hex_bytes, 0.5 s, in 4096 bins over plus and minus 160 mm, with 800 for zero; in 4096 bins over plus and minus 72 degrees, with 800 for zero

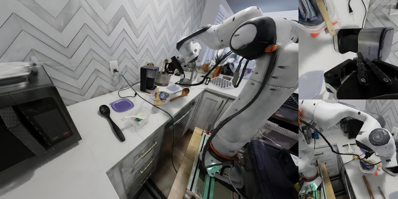R 154 258 908, -66 70 27, -62 -71 32, 0. Camera 480, 3 53 85, 100 -6 0

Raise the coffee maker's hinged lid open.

8389538FA7EC8067F8FFF
